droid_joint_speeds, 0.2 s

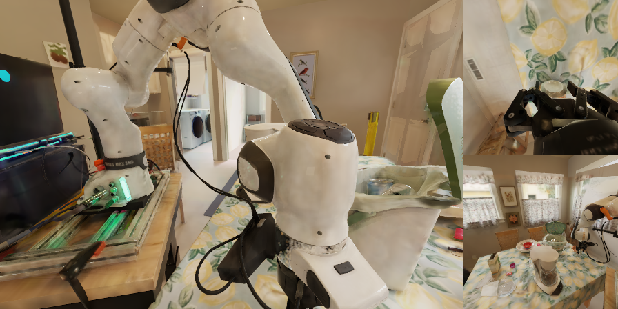R joints -20 47 -25 -113 40 150 -37, 390 -426 34, -1 2 -100, 58 82 1, 74. Camera 268 -629 407, 12 96 -27, 99 -14 -4

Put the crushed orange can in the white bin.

[0.00, 0.00, 0.00, 0.01, 0.00, -0.01, 0.00, 0.15]
